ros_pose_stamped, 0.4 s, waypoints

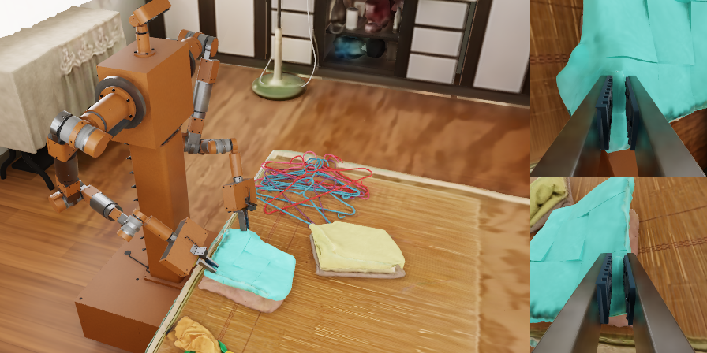R 321 -265 127, 69 21 -69, -1 -96 -30, 9. L 340 -42 124, 28 -39 -87, -12 -92 37, 9. Camera 915 -1411 1350, -28 78 -56, 94 34 0
right_pose: {position: {x: 0.3205, y: -0.2651, z: 0.1268}, orientation: {x: -0.918, y: 0.060, z: -0.368, w: 0.137}}
right_gripper: {position: 0.0087}
left_pose: {position: {x: 0.3399, y: -0.0423, z: 0.1243}, orientation: {x: 0.968, y: -0.029, z: 0.153, w: 0.198}}
left_gripper: {position: 0.0089}

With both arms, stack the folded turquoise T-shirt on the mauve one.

right_pose: {position: {x: 0.3058, y: -0.2708, z: 0.0992}, orientation: {x: -0.927, y: 0.048, z: -0.365, w: 0.072}}
right_gripper: {position: 0.0000}
left_pose: {position: {x: 0.3271, y: -0.0464, z: 0.0993}, orientation: {x: 0.976, y: -0.034, z: 0.152, w: 0.150}}
left_gripper: {position: 0.0000}
